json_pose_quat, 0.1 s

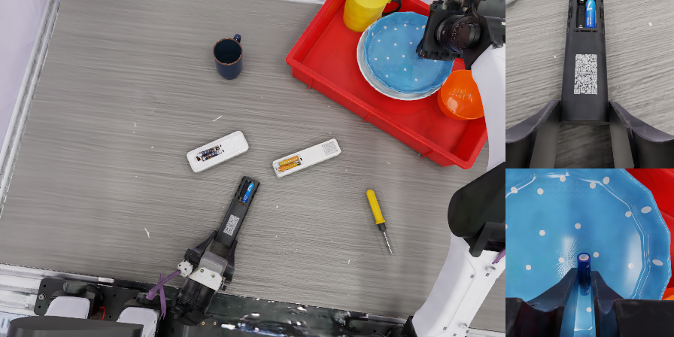R 598 -306 98, 62 2 -79, 3 -100 0, 9. L 152 59 17, 94 -28 -21, -29 -96 0, 40. Camera 145 1 756, 22 2 -98, 13 -99 0
{"right": {"position": [0.598, -0.306, 0.098], "rotation": [0.004, -0.945, -0.013, -0.326], "gripper": 0.009}, "left": {"position": [0.152, 0.059, 0.017], "rotation": [0.092, 0.769, -0.111, 0.623], "gripper": 0.040}}

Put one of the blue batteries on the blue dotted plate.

{"right": {"position": [0.600, -0.306, 0.076], "rotation": [0.004, -0.945, -0.012, -0.327], "gripper": 0.000}, "left": {"gripper": 0.026}}
